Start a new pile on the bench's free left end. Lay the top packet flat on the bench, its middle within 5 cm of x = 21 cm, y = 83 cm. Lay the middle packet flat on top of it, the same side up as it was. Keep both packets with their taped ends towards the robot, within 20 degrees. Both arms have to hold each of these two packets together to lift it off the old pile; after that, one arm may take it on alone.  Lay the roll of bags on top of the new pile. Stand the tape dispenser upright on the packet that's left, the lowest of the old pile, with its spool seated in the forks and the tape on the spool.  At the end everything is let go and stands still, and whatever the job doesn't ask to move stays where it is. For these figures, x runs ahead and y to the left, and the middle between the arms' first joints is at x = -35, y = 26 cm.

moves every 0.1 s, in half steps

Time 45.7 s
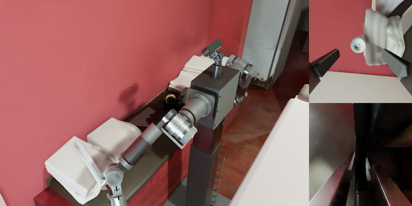C534 R547835733437577489484501599014e652792689 L436800484444490582495600509076e454743457

R493422493500498500490
R478414479
R464416464501496502490
R446430433501492502490
R430444413501492502490
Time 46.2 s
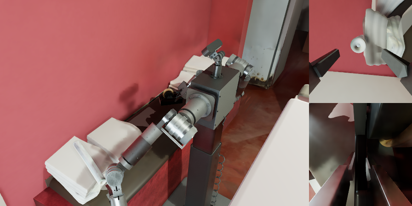C534 R539816723438578488482501598014e645791692 L436800484444490582495600509076e454743457

R421450397502492503490
R419452395502492503490
R419454395501492502490
R418454394500492503490
R416456393500492503490
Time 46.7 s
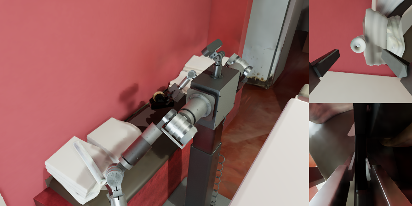C534 R520806696439578484476501597014e626793685 L436800484444490582495600509076e454743457

R416460393501492502490
R412464396500492503490
R411468394500492503490
R410474392500492503490
R408474394500492503490
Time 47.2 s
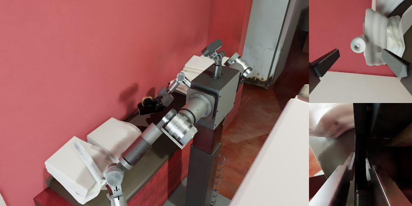C534 R498800670440578481471500596014e606789675 L436800484444490582495600509076e454743457

R407480395500494503490
R407482395500494503490
R407488395500494500490
R405492396500494500490e427458474
R403492397498494501490e427454481
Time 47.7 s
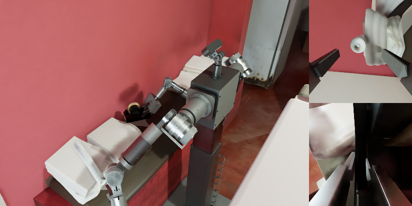C534 R473799645440577479467501594014e587781664 L436800484444490582495600509076e454743457

R405494403501494502490
R406494400501494502490
R406494397500494500490e424432473
R410496402e426426479
R414498414503494500490
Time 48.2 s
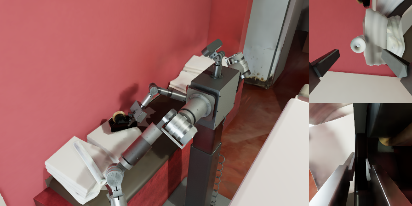C534 R450800620441577476464501593014e569766658 L436800484444490582495600509076e454743457

R438516431
R459534460
R477538485
R485532503507500503490
R494524505e495492511
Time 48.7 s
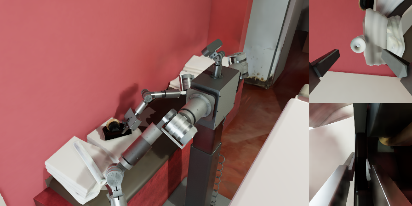C534 R442808612441577476463501593014e559754664 L436800484444490582495600509076e454743457

R498520504e501502502
R500510500
hold
hold
hold
R498500501500500500526
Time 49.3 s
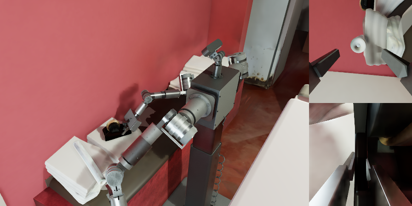C534 R442810612441577476462500593019e559753665 L436800484444490582495600509076e454743457

R498500501500500500526
R498498501500500500516
hold
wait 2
R506488501
R512476503
